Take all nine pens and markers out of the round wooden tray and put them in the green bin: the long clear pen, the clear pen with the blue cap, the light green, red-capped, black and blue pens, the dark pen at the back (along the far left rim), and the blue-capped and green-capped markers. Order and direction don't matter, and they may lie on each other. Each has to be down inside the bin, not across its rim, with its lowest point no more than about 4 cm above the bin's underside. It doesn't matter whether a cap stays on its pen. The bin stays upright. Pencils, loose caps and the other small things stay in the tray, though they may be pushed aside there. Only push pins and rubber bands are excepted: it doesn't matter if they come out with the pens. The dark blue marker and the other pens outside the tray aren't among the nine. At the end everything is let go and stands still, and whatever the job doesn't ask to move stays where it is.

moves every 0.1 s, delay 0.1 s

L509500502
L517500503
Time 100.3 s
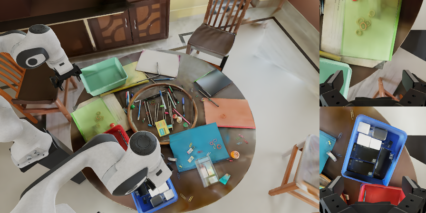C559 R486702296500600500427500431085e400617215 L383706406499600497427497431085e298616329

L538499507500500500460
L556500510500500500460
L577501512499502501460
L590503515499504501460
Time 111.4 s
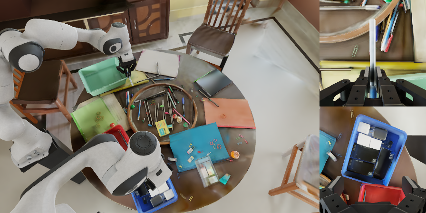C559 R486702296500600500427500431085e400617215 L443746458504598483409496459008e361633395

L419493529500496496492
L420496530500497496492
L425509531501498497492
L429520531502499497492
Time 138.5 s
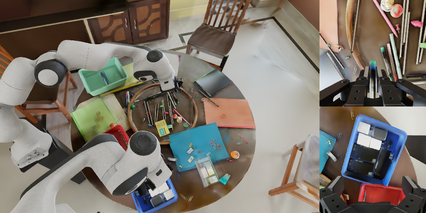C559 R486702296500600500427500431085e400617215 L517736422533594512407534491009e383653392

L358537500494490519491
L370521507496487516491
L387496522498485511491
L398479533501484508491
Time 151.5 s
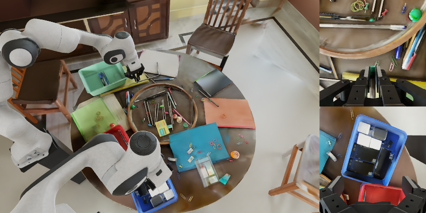C559 R486702296500600500427500431085e400617215 L455745451511599496411507455009e356632398

L395494522497498508491
L398507521498498506491
L401518520499498505491
L422536512500499503491
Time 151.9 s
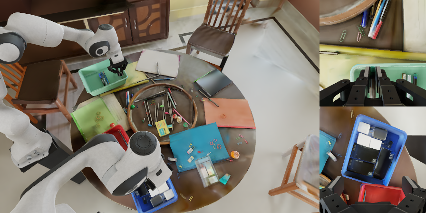C559 R486702296500600500427500431085e400617215 L431746459505600492411501454009e347627397

L443551507
L467555500
L484556497
L492546498
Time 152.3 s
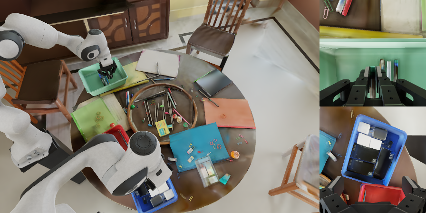C559 R486702296500600500427500431085e400617215 L414759462504599491412499453009e344628400

L495536501503500501491
L495522503503499501491
L495510504504498501491
L496503505504498501491
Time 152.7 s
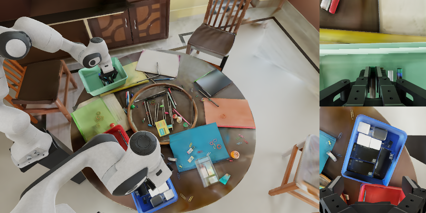C559 R486702296500600500427500431085e400617215 L414770460505599490411499455009e345633405

L495500506504498501491
L495500505504498502491
L494500505503498502491
L495500503503498501491
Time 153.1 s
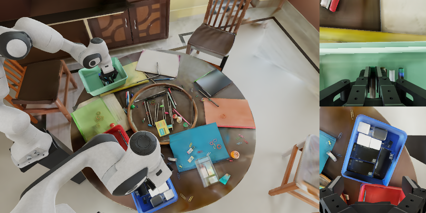C559 R486702296500600500427500431085e400617215 L414771461504599491411500454009e346633405

L496499502
L497498500
L497498498
L497498497
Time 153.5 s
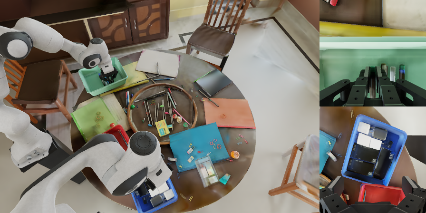C559 R486702296500600500427500431085e400617215 L414771462504600493412500453009e346633405

L497498497
L498498498
L499498499
hold
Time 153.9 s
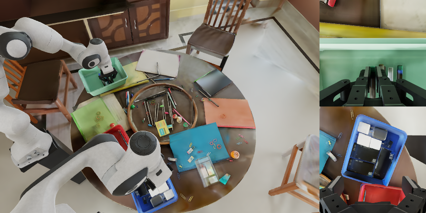C559 R486702296500600500427500431085e400617215 L413771462504600493412500453009e346632404

hold
hold
hold
hold
L500500500499500500514
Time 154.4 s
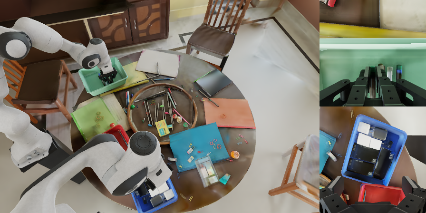C559 R486702296500600500427500431085e400617215 L413770461504600494412500453009e346632404

L500500500499500500506
L500491500499500500506
L500481500
L505460499
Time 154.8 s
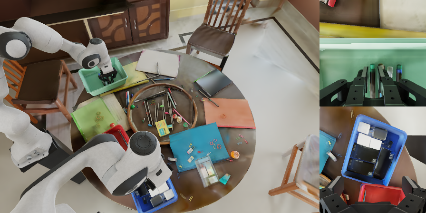C559 R486702296500600500427500431085e400617215 L413770462504600494412501453015e346631403

L509442496
L530435488498493501500
L550435482498486501500
L564455477498473502500
